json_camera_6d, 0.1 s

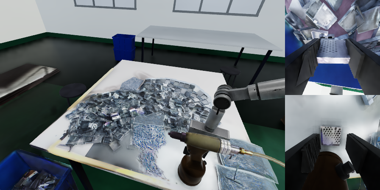R 256 261 623, -2 81 59, 92 25 -30, 43. L -586 497 513, 20 94 27, 57 -33 75, 40. Base. Camera 624, 3 -81 -59
{"right": {"position": [0.256, 0.261, 0.623], "rotation": [0.393, -0.537, 0.747, 0.919, 0.251, -0.304], "gripper": 0.043}, "left": {"position": [-0.586, 0.497, 0.513], "rotation": [-0.796, -0.002, 0.605, 0.571, -0.332, 0.751], "gripper": 0.040}, "base": [0.000, 0.000, 0.000]}

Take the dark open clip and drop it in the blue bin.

{"right": {"position": [0.253, 0.261, 0.624], "rotation": [0.409, -0.533, 0.740, 0.912, 0.263, -0.315], "gripper": 0.061}, "left": {"position": [-0.586, 0.497, 0.513], "rotation": [-0.795, -0.002, 0.606, 0.572, -0.332, 0.750], "gripper": 0.072}, "base": [0.000, 0.000, 0.000]}
